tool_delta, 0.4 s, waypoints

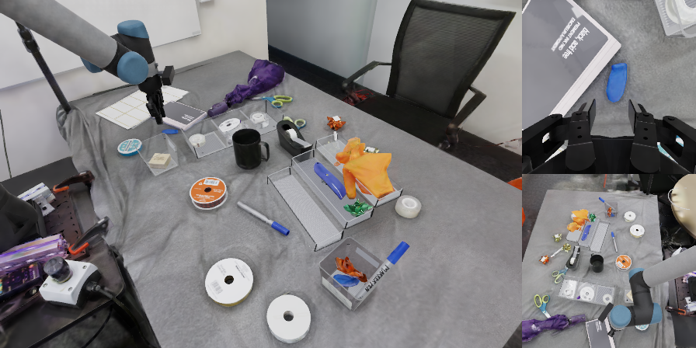R -382 539 904, 0 100 0, 8 0 -100, 38. Camera 604, -4 68 74, 100 6 0

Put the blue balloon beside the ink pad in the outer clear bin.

R499504512500500521501
